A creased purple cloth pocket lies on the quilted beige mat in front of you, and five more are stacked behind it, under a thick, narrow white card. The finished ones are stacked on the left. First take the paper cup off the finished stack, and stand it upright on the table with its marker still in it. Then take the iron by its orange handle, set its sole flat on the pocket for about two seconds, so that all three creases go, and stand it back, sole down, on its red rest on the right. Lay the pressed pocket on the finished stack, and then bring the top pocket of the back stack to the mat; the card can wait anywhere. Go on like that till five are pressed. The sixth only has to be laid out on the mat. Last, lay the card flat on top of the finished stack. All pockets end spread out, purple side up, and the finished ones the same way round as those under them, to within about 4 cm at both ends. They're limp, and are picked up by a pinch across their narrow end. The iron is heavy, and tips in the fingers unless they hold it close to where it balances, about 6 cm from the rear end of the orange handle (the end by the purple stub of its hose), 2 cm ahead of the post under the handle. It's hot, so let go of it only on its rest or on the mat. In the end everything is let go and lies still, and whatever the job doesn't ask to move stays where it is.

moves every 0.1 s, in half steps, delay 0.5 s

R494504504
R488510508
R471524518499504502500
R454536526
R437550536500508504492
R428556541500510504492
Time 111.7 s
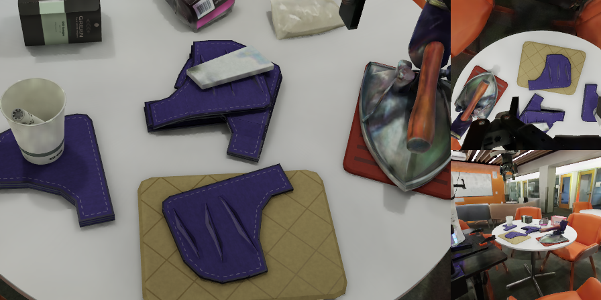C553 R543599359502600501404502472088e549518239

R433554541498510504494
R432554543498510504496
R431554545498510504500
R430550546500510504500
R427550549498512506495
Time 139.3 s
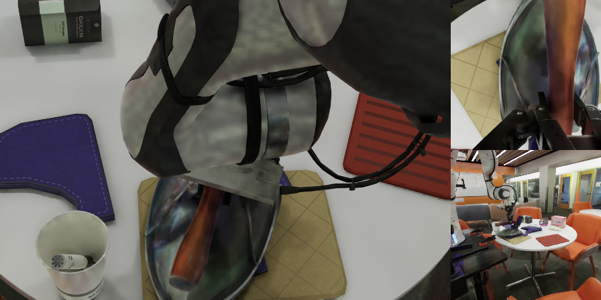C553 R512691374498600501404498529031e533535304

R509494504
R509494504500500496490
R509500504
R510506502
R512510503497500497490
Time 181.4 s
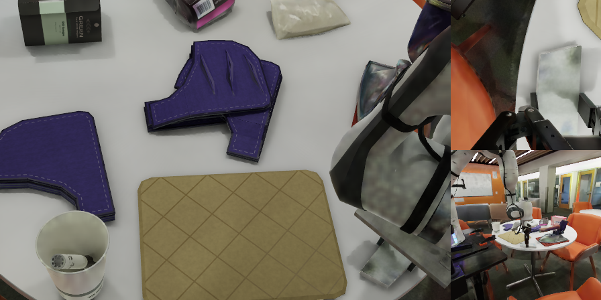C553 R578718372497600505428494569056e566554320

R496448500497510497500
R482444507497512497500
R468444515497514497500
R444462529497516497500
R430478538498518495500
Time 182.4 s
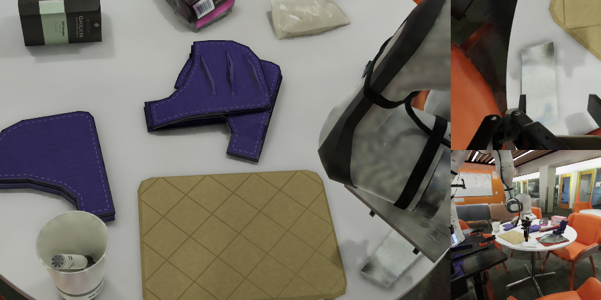C553 R574707375501600506432496573072e556547317

R432518562497518492500
R435522561497518492500
R436526564499518493500
R435528566499520493500
R440528564499518493500
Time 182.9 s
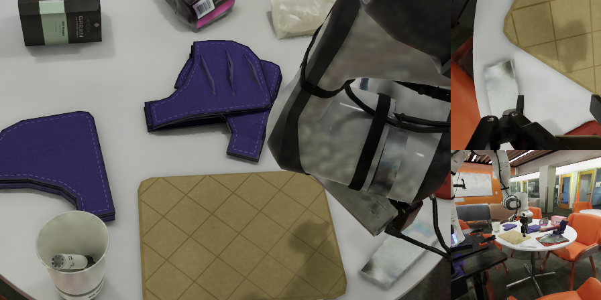C553 R559704382504600506439497579076e542546317

R440526566498518490500
R437526567498518490500
R440526566498518490500
R437526567500518489506
R436528569500518489506
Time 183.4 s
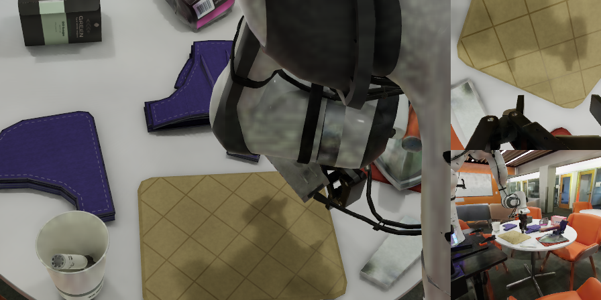C553 R545703391507600506447499585076e530549317

R440528566500516489500
R439530567500516489500
R438530569498518488500
R441530566498516488500
R438528569501516487500
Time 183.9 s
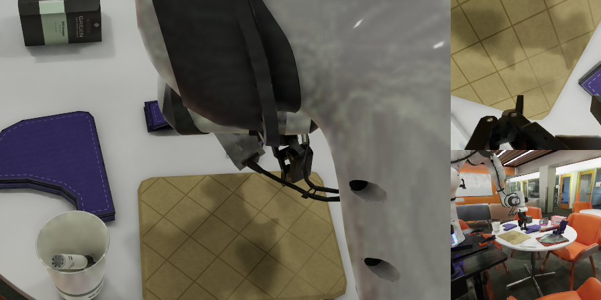C553 R531703401511599506456500590083e519555317

R437530571501516487500
R441530568501516487500
R438530569502516486500
R437532571502516486500
R442532569502516486500
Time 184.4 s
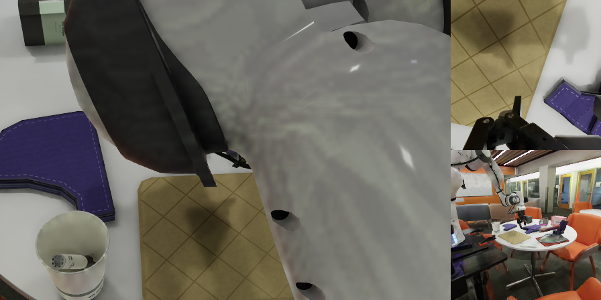C553 R517702410514599505465500594082e510562317

R446540566502514486505
R455546561502512486505
R463548556502510486500
R479546543502508486500
R489550537501506487500
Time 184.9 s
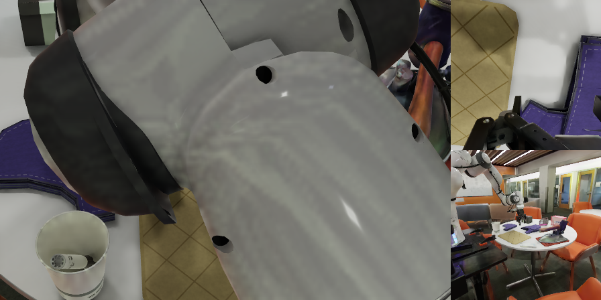C553 R502702419517598505474500597082e504572319

R496554529501504487500
R500554526500502489500
R503552523499502491500
R507546518499502491500
R513544516501502494500
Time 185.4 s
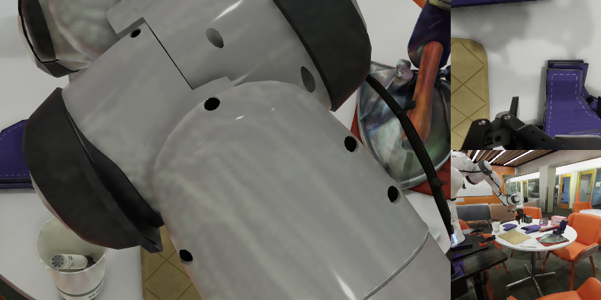C553 R493705426520598504481500598088e502582321

R513544514501502494500
R515540511501502494500
R513542510501502494500
R513542510501502494500
R513538510501500494500
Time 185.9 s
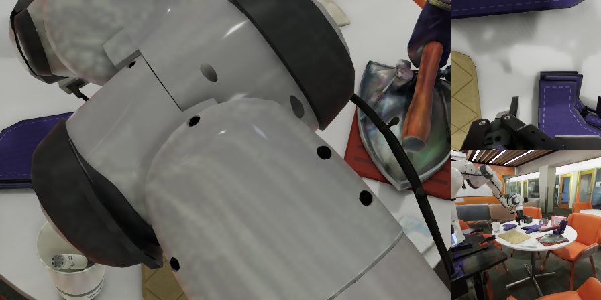C553 R491709428522598504481500598088e502589322

R513536510
R513532510
R513530510
R513528510
R515528511
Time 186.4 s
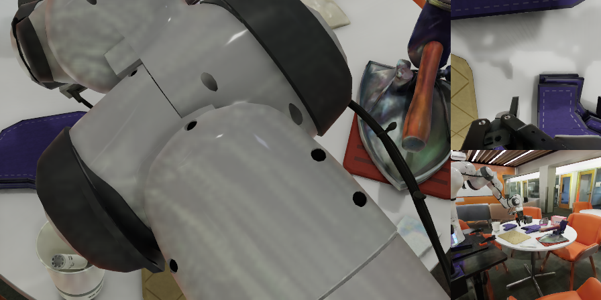C553 R491711428522597504481500598088e502591322

R511526509
R503518508
R493506506
R488496503
R488490502
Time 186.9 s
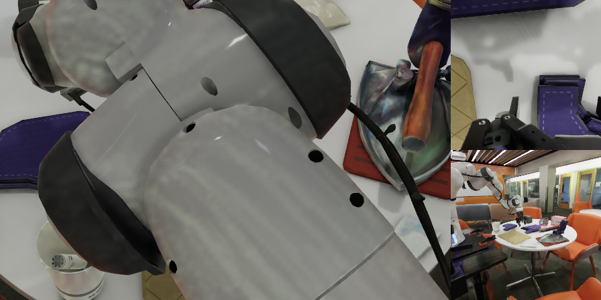C553 R492713428524597505481500598088e502593323

R494492499
R499496497
R502498494
R502498494
R502498494
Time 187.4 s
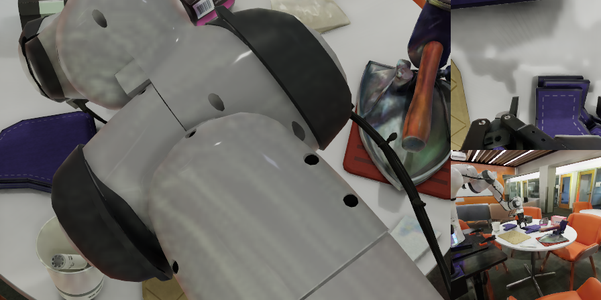C553 R493716430525597505481500598088e503597324

R502498494
R502498494
R502498494
R502498494
R502496496
R501496498
R498496499
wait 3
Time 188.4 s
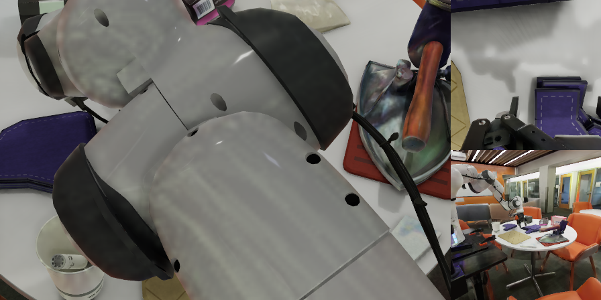C553 R493716430525597504482500598088e503597324

hold
hold
R500500500500500500460
R499500502500500500460
R499500502500500500460
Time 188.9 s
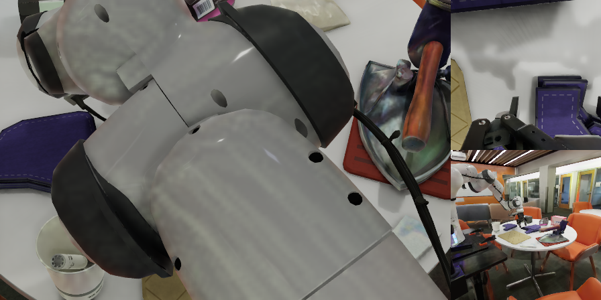C553 R493715429524597504482500598088e503596324

R500500500500500500460
R499500502500500500460
R500500500500500500460
R499500502500500500460
R499500502500500500460
R500500500500500500460
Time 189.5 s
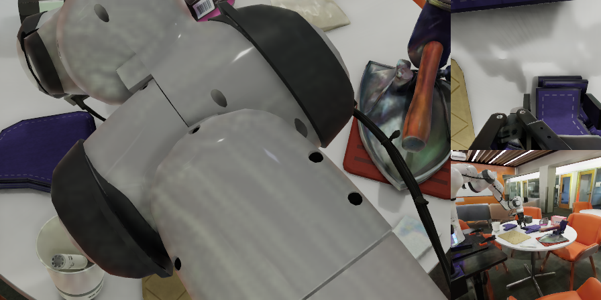C553 R493715429524597504482500598054e503596324

hold
hold
hold
hold
R500492500499500502490
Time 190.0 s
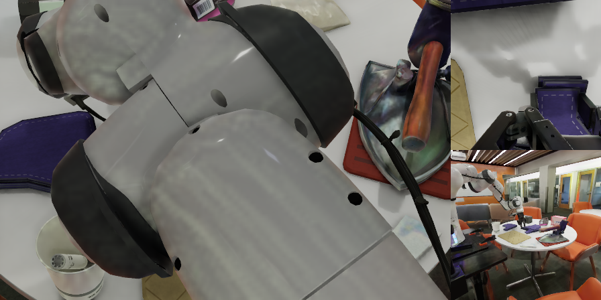C553 R493715429524597504482500598049e503595324

R500484500498500504490
R504462502498500510490
R509440499496500516490
R520412500494500524490
R527390498493500532490
R533382494491502535490
R535380493493502538490
R533398488491490531490
R530414485492478523490
R528430481494464515490
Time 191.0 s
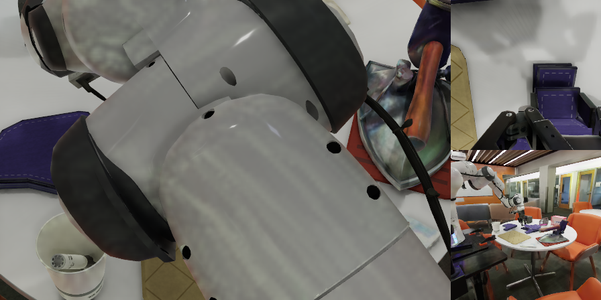C553 R494707431520598504481500598049e505589324

R529438484493456510490
R532442485493450506490
R541442491494448504490
R545440491495446502490
R545438491497446501490
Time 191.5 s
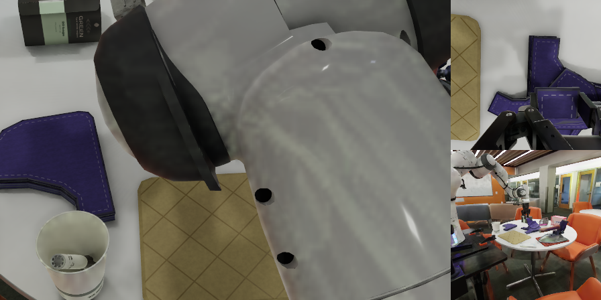C553 R502685434503600502473499596049e514571324

R542434483497446501490
R538432477497446501490
R528434464496446500490
R520436452496446500490
R512442440496446500490
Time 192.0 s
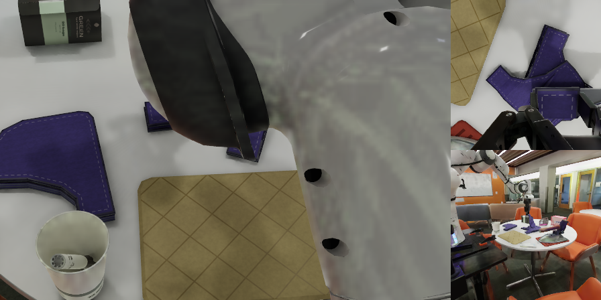C553 R508675434501600501443500582049e520562322

R508448430497446501490
R506462420497446501490
R507474416497446501490
R508496421499446502490
R509514423502446501490
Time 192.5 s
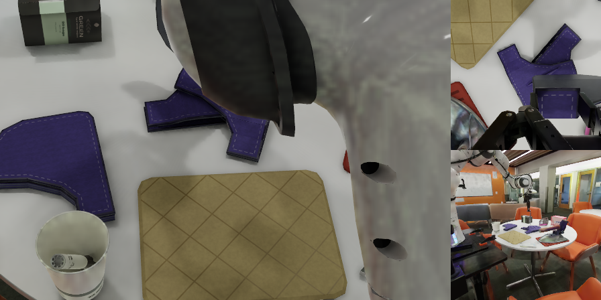C553 R513663430501600501418500557049e524553318

R511532433504446502490
R513542438504446502490
R517546444504446502490
R522548448504446502490
R528546453504446502490
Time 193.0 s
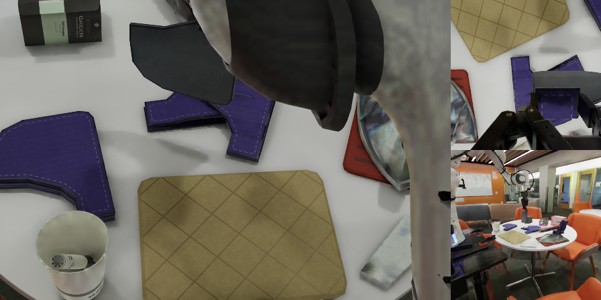C553 R512659417501600498403501525049e527543311

R532544455504446502490
R537542459504446502490
R539542460504446500490
R541540461504446500490
R541540461504446502490
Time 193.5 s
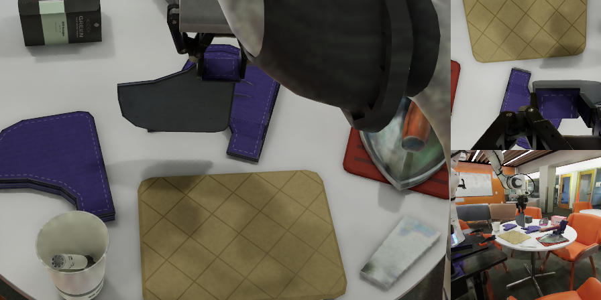C553 R513669406500600498400500490049e529540308

R541540459504454502490
R542540457504462502490
R546544452504476502490
R549546447504486502490
R543538455504494500490
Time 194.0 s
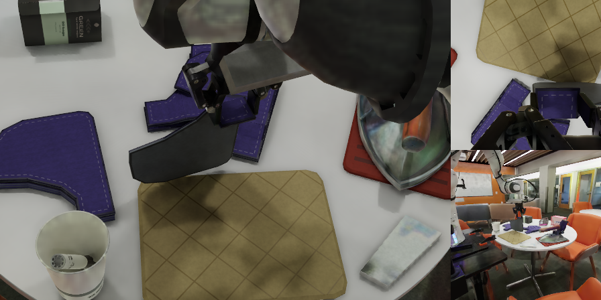C553 R518679397501600498410500456049e532539308

R546540454
R546542452
R545540456
R548548453
R548554453
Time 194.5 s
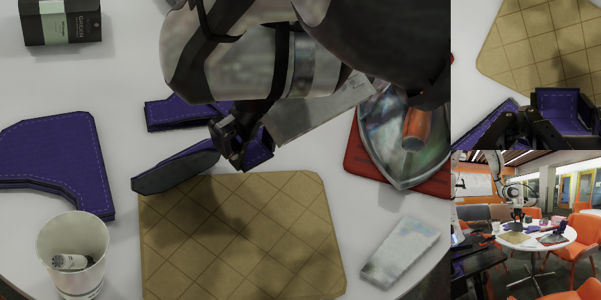C553 R524688388500600497419499442049e535539309

R540548467
R539554469
R538558471
R530548480
R529550482
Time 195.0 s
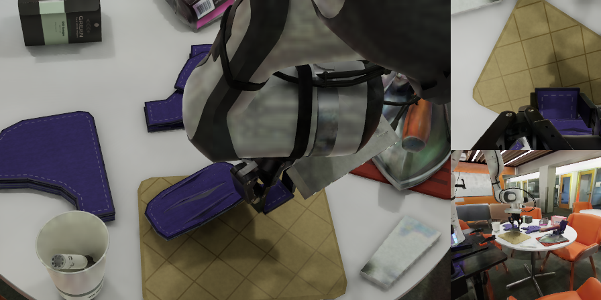C553 R532696376501600498419500441049e538539310

R528546486
R527544488
R523538492
R520534498
R517530501
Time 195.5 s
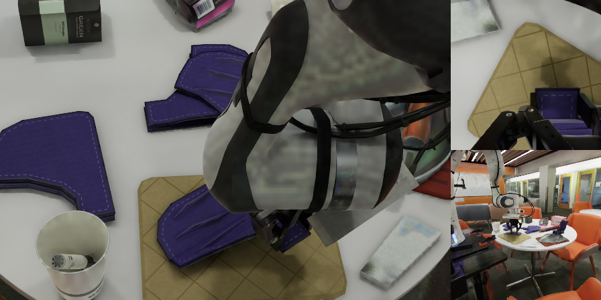C553 R538705368501600498420500441049e540542313

R516528504
R516528504
R515524506
R515524506
R514524508
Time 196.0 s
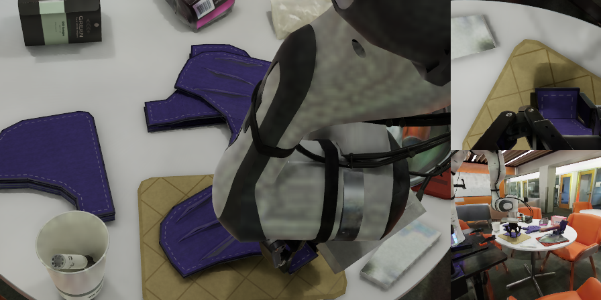C553 R541710365501600498420500441049e541545316

R514524508
R511520509
R511516511
R509512515
R509510515
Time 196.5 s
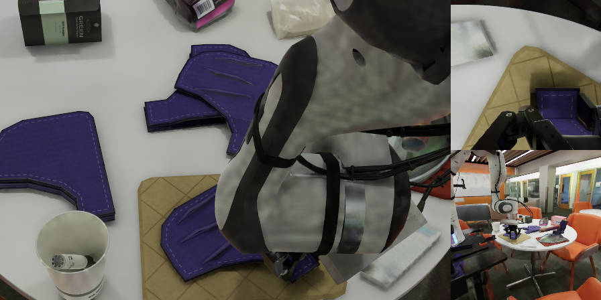C553 R542713363501600498420499441049e542548318

R511510515
R509510515
R506508511
R502506510
R499502506
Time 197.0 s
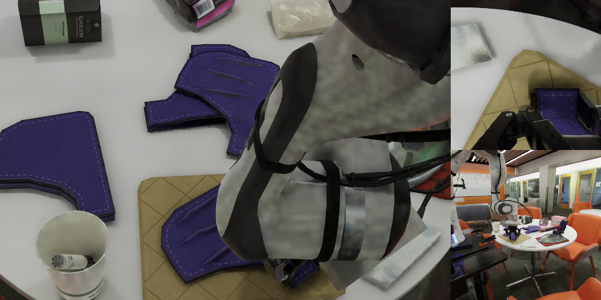C553 R542715362501600498420500441049e542549319

hold
hold
hold
hold
hold
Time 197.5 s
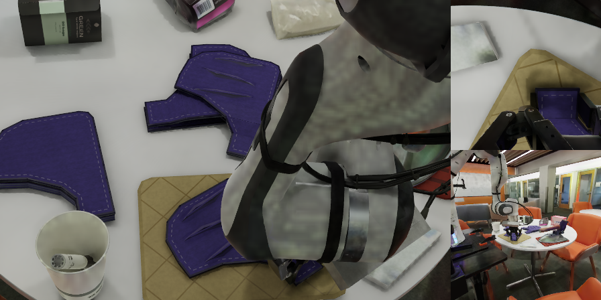C553 R543716364501600500419500442049e544550320

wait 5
R499498497500500500517
R499498497500500500517
R499496497500500500517
R499496497500500500511
R501488498500502500500
R501480498
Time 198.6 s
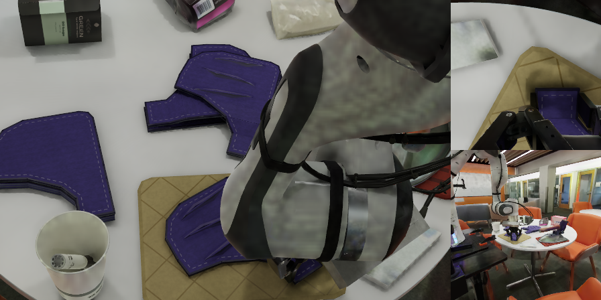C553 R543716365500600500419500441049e544550320

R501458498500510500500
R503436499500516500500
R513416510497524501500
R523404518497528501500
R540400539497532501500
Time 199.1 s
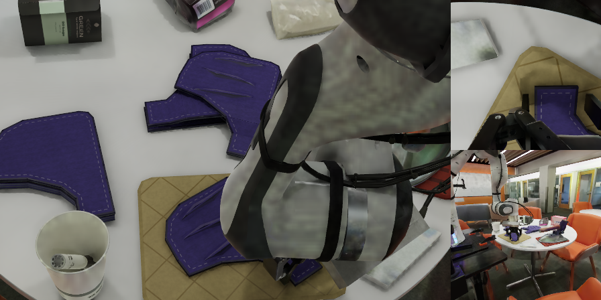C553 R543716365500600500419500441066e544549319

R553400555497536501500
R562404568496540500500
R565406577496542500500
R566412585496542500500
R565418588497542501500
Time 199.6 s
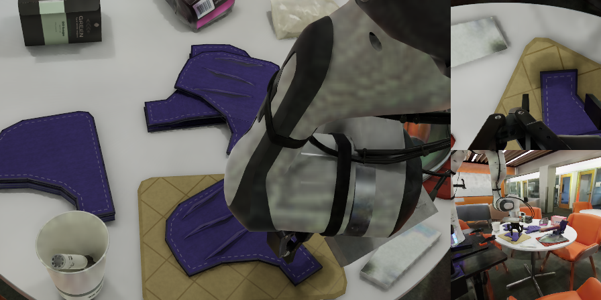C553 R545705370500600501414501450066e544543314

R559434586497538501500
R555448580497536501500
R548462570495532502500
R548474572495530502500
R551486578495530502500
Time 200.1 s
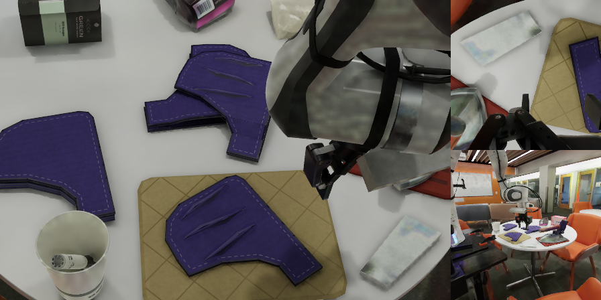C553 R557687384501600501405501470066e547537307

R551496578496530500500
R554506582496530500500
R555514586496530500500
R554516584496530500500
R554524588496530500500
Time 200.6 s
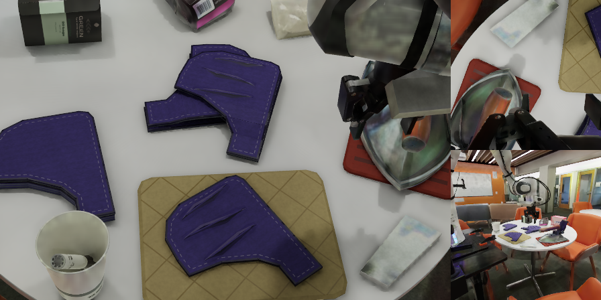C553 R567677397500600501401501486066e549537308

R558530590497530503500
R555532586497528503500
R555536586497528501500
R550538582496528500500
R542536574496526500500
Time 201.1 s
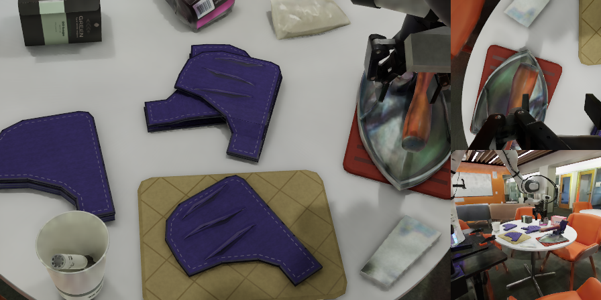C553 R577676410501600501400501502066e551544315

R532532563496520500500
R527530555497518501500
R524526547497516501500
R520522539497514501500
R518520534496512500500
